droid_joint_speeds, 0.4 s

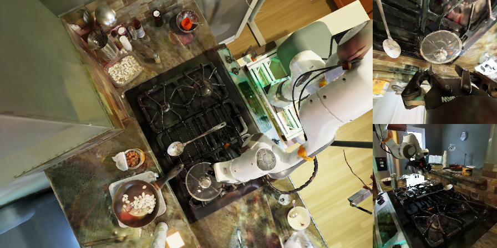R joints 11 -3 8 -140 -1 171 1, 570 202 176, 49 18 -85, -34 94 0, 72. Camera 585 -29 1058, -3 -6 -100, -89 45 0

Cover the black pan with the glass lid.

[0.04, 0.21, -0.08, 0.06, -0.20, 0.15, 0.16, 0.18]
